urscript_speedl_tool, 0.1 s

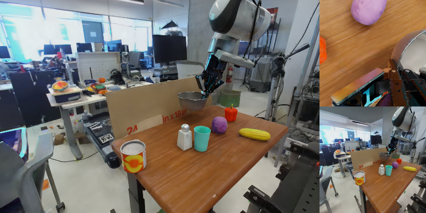R 178 186 601, -26 96 -7, -93 -26 -25, 4. Camera 293, 0 34 94, 100 1 0

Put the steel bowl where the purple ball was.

speedl(in_tool([0.128, -0.010, -0.061, 0.00, 0.00, 0.00]), a=5)
rq_move(255)
